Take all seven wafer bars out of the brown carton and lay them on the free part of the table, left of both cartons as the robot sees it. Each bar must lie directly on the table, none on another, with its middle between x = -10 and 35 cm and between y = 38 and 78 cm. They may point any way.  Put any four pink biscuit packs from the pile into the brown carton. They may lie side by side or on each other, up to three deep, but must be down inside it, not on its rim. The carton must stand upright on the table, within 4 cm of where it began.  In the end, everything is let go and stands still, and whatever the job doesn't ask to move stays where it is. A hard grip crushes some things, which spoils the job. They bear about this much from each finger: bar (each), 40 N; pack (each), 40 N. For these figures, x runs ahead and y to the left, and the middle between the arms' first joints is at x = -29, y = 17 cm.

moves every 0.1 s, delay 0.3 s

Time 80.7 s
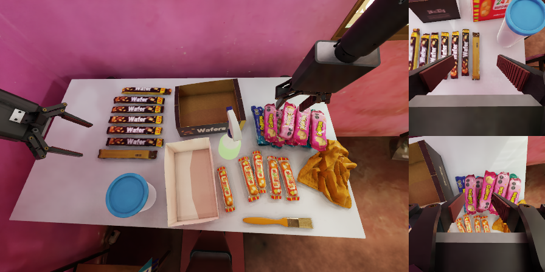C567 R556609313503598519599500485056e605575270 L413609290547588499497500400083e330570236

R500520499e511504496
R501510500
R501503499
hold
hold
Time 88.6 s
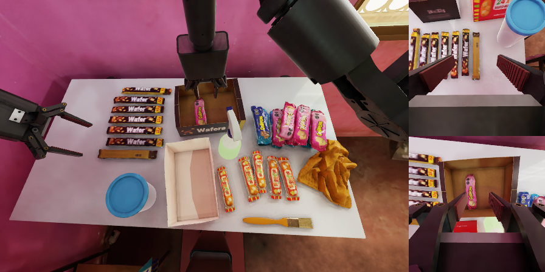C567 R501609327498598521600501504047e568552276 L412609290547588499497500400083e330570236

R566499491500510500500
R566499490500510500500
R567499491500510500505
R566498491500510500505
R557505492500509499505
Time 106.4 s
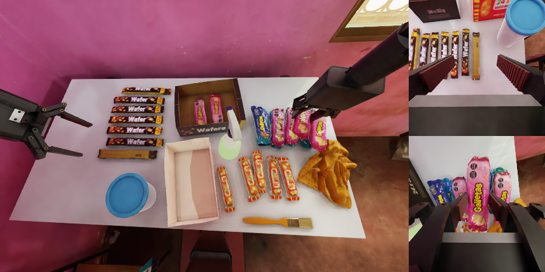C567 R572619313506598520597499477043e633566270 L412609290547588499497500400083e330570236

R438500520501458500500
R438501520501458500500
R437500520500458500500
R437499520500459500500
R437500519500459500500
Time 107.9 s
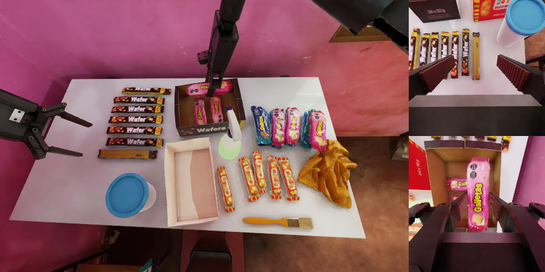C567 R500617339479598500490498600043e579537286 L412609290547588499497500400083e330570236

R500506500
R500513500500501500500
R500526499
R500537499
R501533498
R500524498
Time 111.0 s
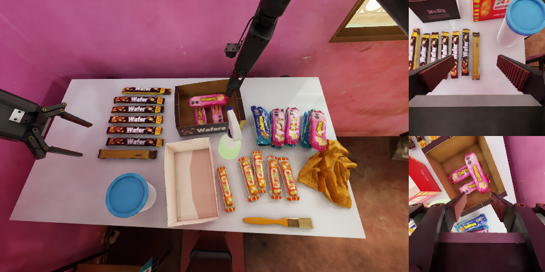C567 R521607330481598511541498591052e604546287 L412609290547588499497500400083e330570236

R565501480500534500505
R564501479500533499505
R564501479500533499500
R564500479500534500500
R564500478499534500500
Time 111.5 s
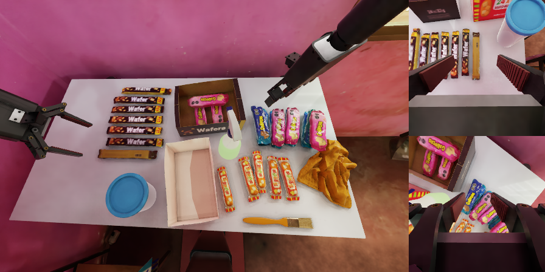C567 R553607319491598520589499545055e629553279 L412609290547588499497500400083e330570236

R559506482500528499500
R564510484500530499500e549373477
R549524489500522499500e526437479
R526534496500509499500
R508531498
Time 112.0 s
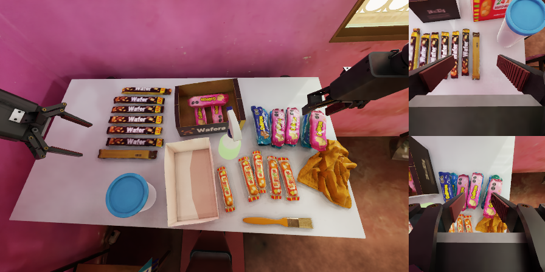C567 R579609308501598522599501490056e655525274 L412609290547588499497500400083e330570236

R503523498
R500512499
R500503499
hold
hold
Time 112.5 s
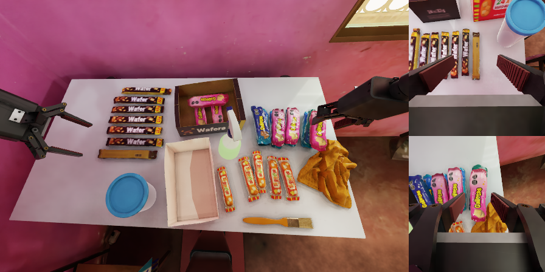C567 R589621305505598521597501476056e661513269 L412609290547588499497500400083e330570236

R500506499
R501512498500501500500
R501514498
R500514499
R500513499
R500512499e495499503
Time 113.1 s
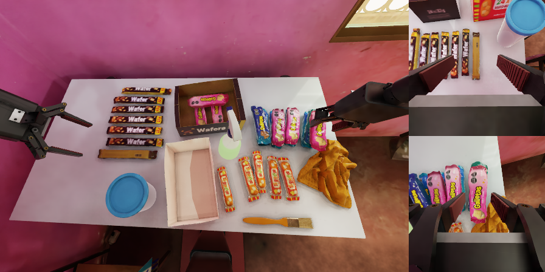C567 R589625305505598521597501475056e661514270 L412609290547588499497500400083e330570236

R500507499500500500495e496496503
R500502500500500499495
R500500500500500500495
R500500500500500500491
R501500500500500500491
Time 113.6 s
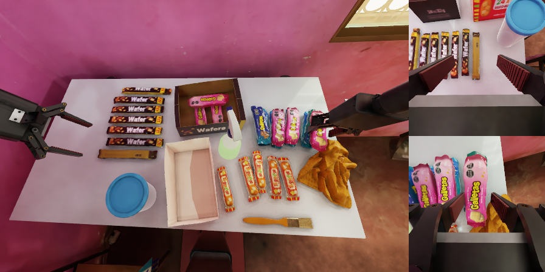C567 R590631303505598520597500475054e660516270 L412609290547588499497500400083e330570236

R499500500500500500491
R500500500500500500491
R500500500500500500495
R501500500500500500491
R500500500500500500495
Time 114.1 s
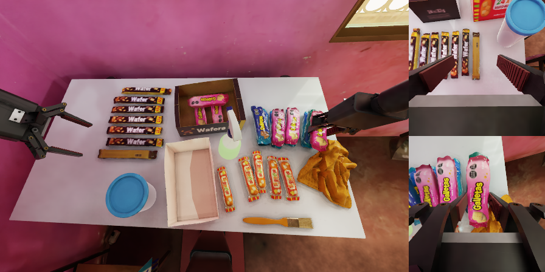C567 R590631304505598520597500475043e659516271 L412609290547588499497500400083e330570236

R500500500500500500495
R500500500500500500495
R500500500500500500506
hold
hold
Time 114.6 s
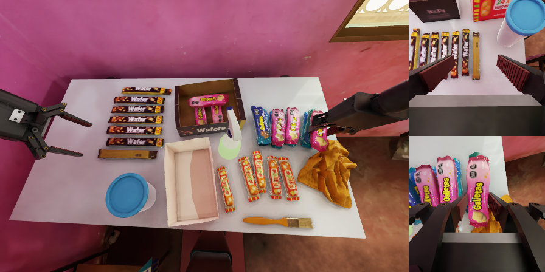C567 R590631304505598520597500475042e659516271 L412609290547588499497500400083e330570236

R500492500
R500485500
R496472502500498500500
R493463503500496500500
R478468508500487501500
R465477512500479501500
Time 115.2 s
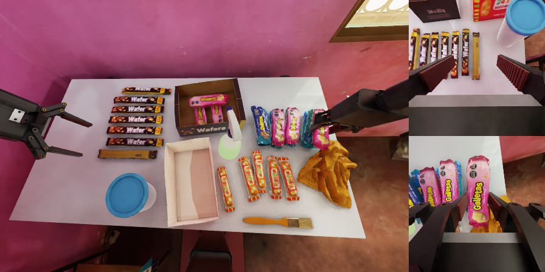C567 R590627304505598520597500475042e659514271 L412609290547588499497500400083e330570236

R450489516500473502500
R439497518499467502500e468513523
R436501518498466502500e463516523
R436500518499466502500
R436501518499466502500
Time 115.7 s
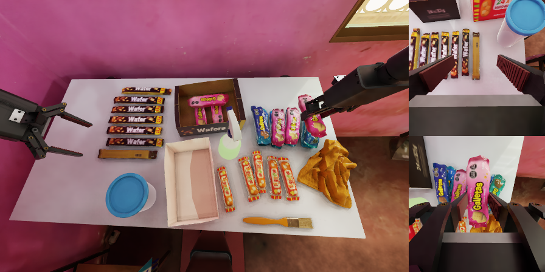C567 R574615310497598520599500513042e653513276 L412609290547588499497500400083e330570236

R435501517498466502500
R435501516498466502500
R435500515498466502500e441525512
R435500512498466502500e434524508
R433501508498466502500
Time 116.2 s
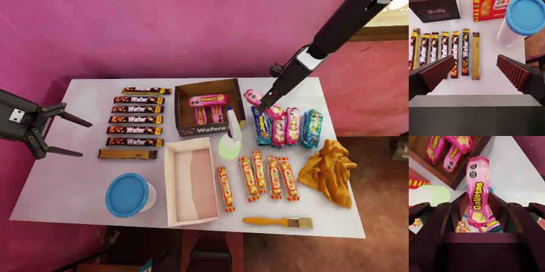C567 R541616321484598511567503574042e631522287 L412609290547588499497500400083e330570236

R438501505498469501500
R442500501498471501500
R459499499499480501500
R473499497499490501500
R487500498499495500500
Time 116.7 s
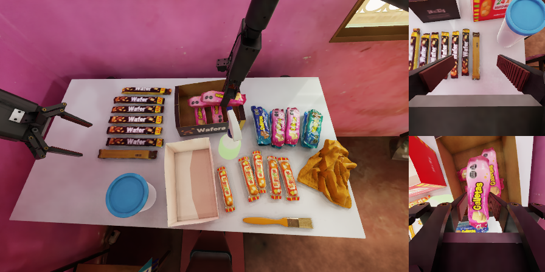C567 R510617328480598495507506600042e598530291 L412609290547588499497500400083e330570236

R497500501
R500499500
hold
hold
hold
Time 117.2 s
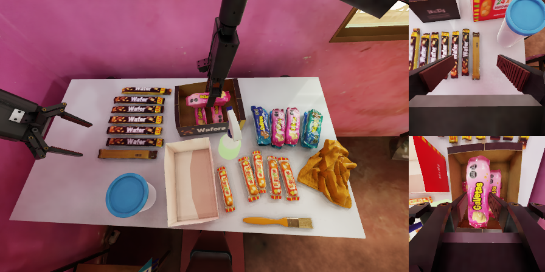C567 R500616328480598491492508599042e583528289 L412609290547588499497500400083e330570236

hold
R500507499
R500514497500499500500
R501526493
R502537489
R502532491
R501523494
R500516497
R501513499
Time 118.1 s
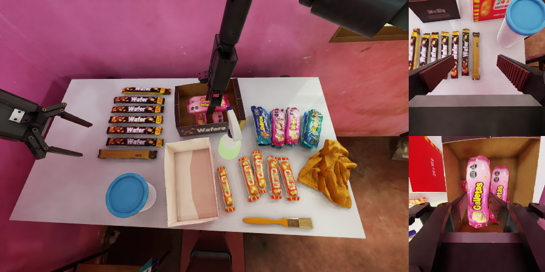C567 R500627325480597491491508599042e584533288 L412609290547588499497500400083e330570236

R500507500500500500514
R500502500500500500512
R500500500500500500509
hold
hold
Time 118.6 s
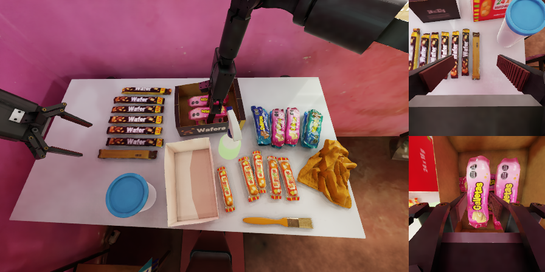C567 R500633324480597491491508599047e584537287 L412609290547588499497500400083e330570236

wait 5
R500494500
R500488500
R499474500
R500461500
R500450501
R500444502
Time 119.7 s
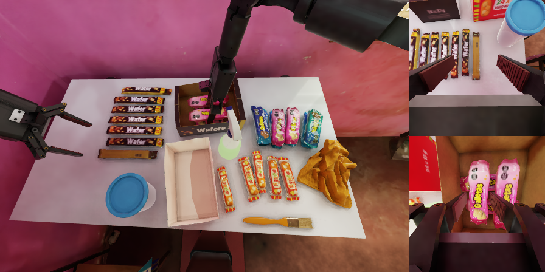C567 R500631324481598491491508599051e584535288 L412609290547588499497500400084e330570236

R512448508501500501511
R524453514501500500511e517484506
R528461517500500500516e516488505
R527468517500500500511
R520478512500501500511
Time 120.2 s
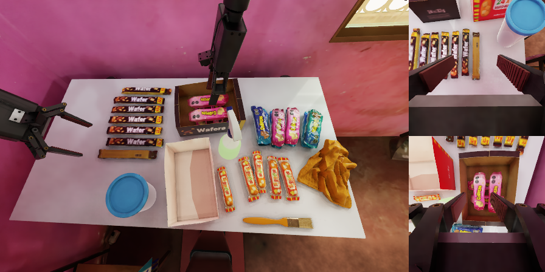C567 R503605325480598491490507599056e588524291 L412609290547588499497500400084e330570236

R512486508500501500507
R505494504500500500505
R501498501
hold
hold
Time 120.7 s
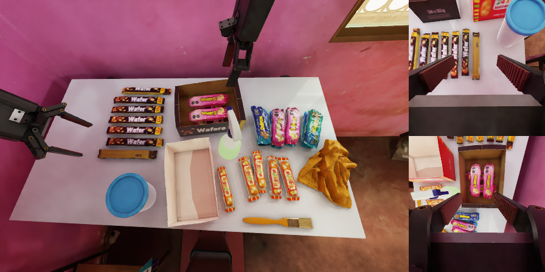C567 R514594331481598491491507599069e594519292 L412609290547588499497500400084e330570236

hold
hold
hold
hold
hold
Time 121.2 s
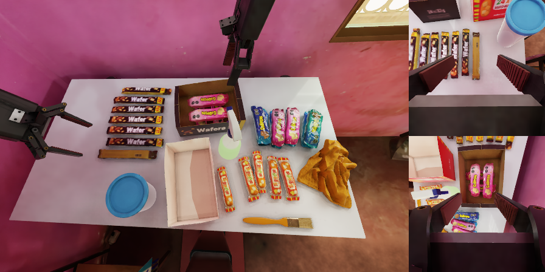C567 R514593331481598491491507599069e594519292 L412609290547588499497500400084e330570236

hold
hold
hold
hold
hold
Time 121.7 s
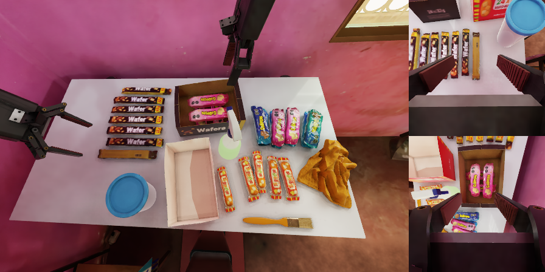C567 R514593331481598491491507599069e594519292 L412609290547588499497500400084e330570236

hold
hold
hold
hold
hold
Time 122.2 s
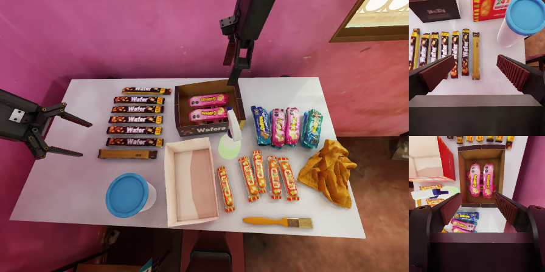C567 R514593331481598491491507599069e594519292 L412609290547588499497500400084e330570236

done
